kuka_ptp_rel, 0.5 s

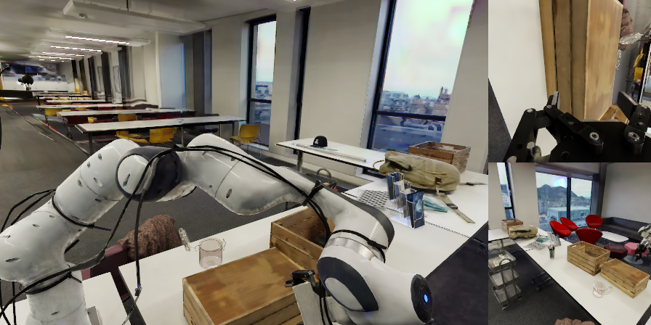R joints -35 48 -23 -75 45 74 -57, 475 -341 183, 2 78 -63, 7 63 78, 88. Camera 22 -729 705, 57 78 -26, 81 -59 3

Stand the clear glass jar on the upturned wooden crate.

PTP_REL {A1 11.01, A2 -15.18, A3 -0.50, A4 -17.84, A5 -5.23, A6 15.64, A7 4.97}
GRIP(87.8)
